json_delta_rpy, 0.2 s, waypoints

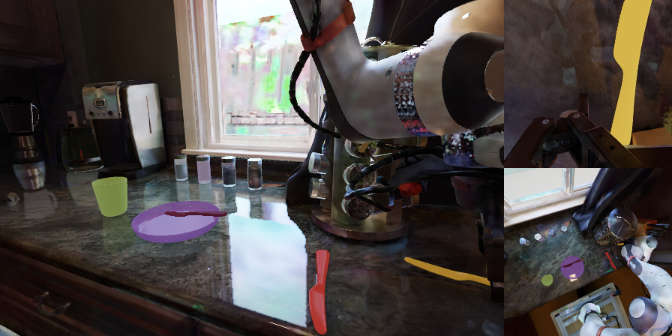R 385 -557 12, 3 -21 -98, 98 -20 7, 60. Camera -36 -393 252, 88 41 -23, 42 -91 -3

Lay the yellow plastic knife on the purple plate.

{"arm": {"position": {"x": 0.5, "y": -2.0, "z": -0.3}, "rotation": {"roll": -0.6, "pitch": 0.3, "yaw": -0.2}}}
